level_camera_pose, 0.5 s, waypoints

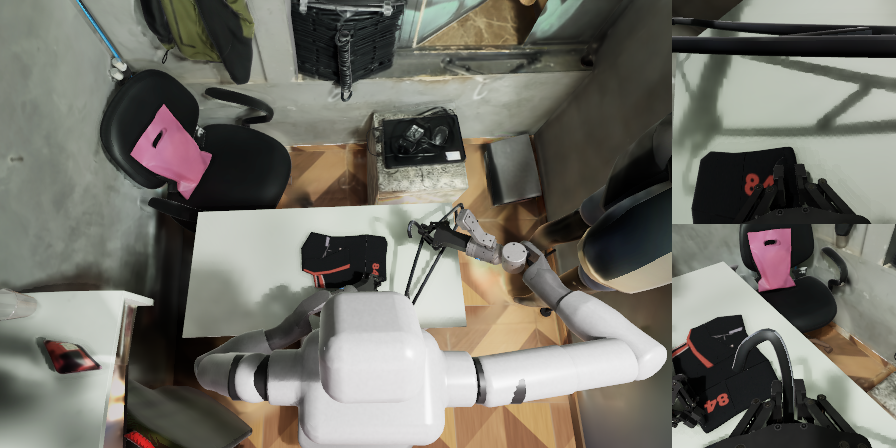R 233 1098 383, -83 34 45, 49 6 87, 11. L 114 1252 262, 63 66 42, -2 55 -83, 11. Camera 1277, -2 94 34, 100 2 0
R558775346417534545549506587011 L529813316563566542498555417011

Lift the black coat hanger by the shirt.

R558774346417534545549505587000 L529813316563566542497556417000
